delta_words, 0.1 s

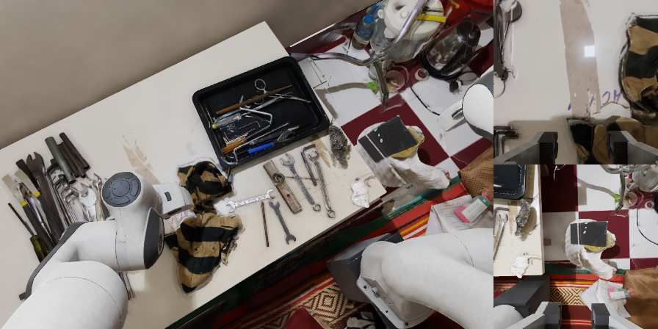R 487 717 339, 0 100 -2, 89 0 45, 23. L -226 896 137, -2 100 -4, 92 3 39, 37. Camera 1015, 0 95 30, 100 0 0

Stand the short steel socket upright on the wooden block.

R right 0 tipaway 0 open 1 L left 83 up 4 near 45 tipaway 2 cw 3 tipright 1 open 1
